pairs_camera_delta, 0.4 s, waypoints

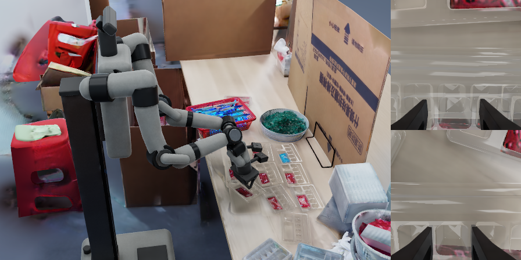R 207 219 1805, 19 72 66, 58 46 -67, 28. L 199 168 1958, 28 78 56, 8 56 -83, 39. Base. Camera 1283, 0 -83 -56

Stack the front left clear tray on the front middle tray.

R: rotation rx=-0.1 ry=+0.1 rz=+0.0 grip=-2 | L: position x=+5 y=-22 z=-13 rotation rx=+0.6 ry=+0.8 rz=-0.8 grip=+2 | base forward=+0 left=+0 turn_left=+0.0
